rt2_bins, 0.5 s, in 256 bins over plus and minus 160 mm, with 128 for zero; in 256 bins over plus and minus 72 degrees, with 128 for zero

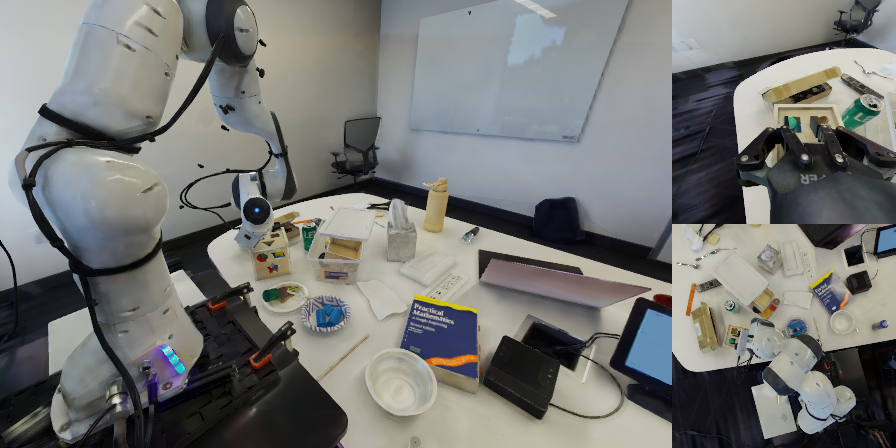R 419 369 161, 36 73 -58, 90 -44 0, 41. Camera 0 -485 631, 62 65 -44, 72 -70 -2

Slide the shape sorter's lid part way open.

0 149 123 128 86 148 125 255
